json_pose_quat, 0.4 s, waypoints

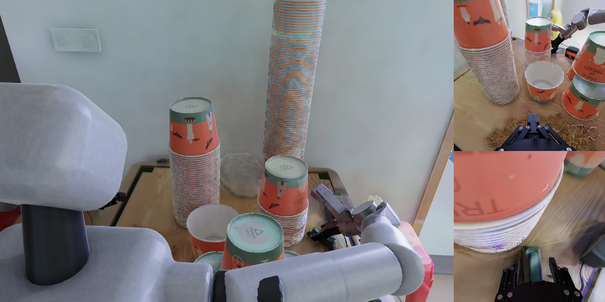R 559 -493 25, 57 33 -75, 65 -74 18, 50. L 400 81 264, 43 -80 -41, -88 -47 0, 0. Camera -281 -222 810, 86 4 -50, 5 -100 1
{"right": {"position": [0.559, -0.493, 0.025], "rotation": [0.043, -0.863, -0.361, -0.351], "gripper": 0.050}, "left": {"position": [0.400, 0.081, 0.264], "rotation": [0.277, 0.720, -0.431, 0.468], "gripper": 0.000}}

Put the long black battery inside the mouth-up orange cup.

{"right": {"position": [0.559, -0.494, 0.024], "gripper": 0.048}}
